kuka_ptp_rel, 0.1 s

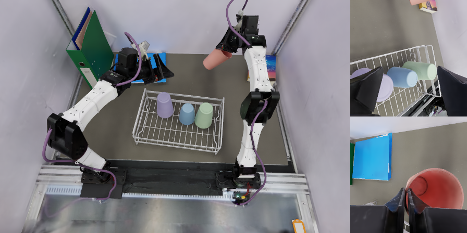R joints 2 125 135 -46 -23 22, 568 -209 271, 72 42 -56, 8 -85 -52, 5. L joints -25 88 78 -17 21 -39, 376 38 279, 60 -68 -43, -27 -67 69, 85. Camera -191 -28 970, 47 2 -88, 3 -100 0

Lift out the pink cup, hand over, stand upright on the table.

R: PTP_REL {A1 0.87, A2 1.69, A3 0.09, A4 0.98, A5 4.33, A6 -3.88}
R: GRIP(0.0)
L: PTP_REL {A1 -1.84, A2 0.37, A3 1.01, A4 -2.55, A5 -3.32, A6 3.71}
L: GRIP(86.2)
